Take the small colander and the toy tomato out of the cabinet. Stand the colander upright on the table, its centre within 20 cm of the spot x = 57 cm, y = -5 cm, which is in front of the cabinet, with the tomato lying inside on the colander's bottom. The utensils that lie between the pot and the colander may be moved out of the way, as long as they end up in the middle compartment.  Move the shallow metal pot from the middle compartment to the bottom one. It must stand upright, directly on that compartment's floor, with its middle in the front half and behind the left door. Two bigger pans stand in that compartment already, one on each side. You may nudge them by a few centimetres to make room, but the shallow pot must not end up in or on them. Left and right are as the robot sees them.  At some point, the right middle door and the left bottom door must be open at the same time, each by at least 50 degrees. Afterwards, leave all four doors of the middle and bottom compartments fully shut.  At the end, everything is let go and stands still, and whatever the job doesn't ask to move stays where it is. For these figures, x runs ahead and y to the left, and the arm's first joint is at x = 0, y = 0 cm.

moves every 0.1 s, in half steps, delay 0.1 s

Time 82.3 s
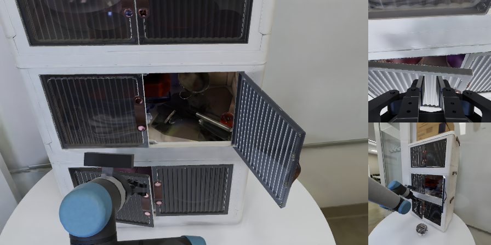C542 R464675392506568573600500492016

R504504512
R505504511
R505504511500502500500
R504504508
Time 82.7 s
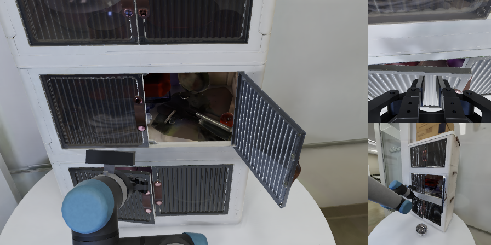C542 R464675393506568573600500492016

R504504508
R503504507
R502504508500500500500
R502504508
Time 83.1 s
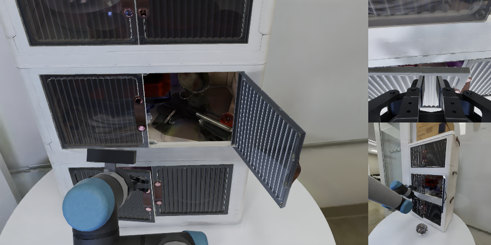C542 R465675394506568573600500491016

R503504507
R504504508
R504504508
R503504509501500498500
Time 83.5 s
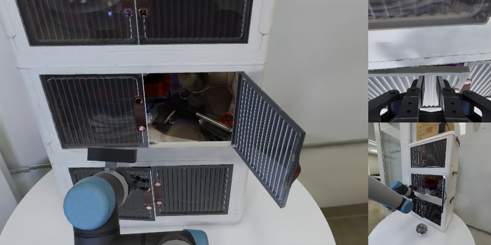C542 R465675395506568573600500491016

R503504507
R503504507
R501504506
R501504506
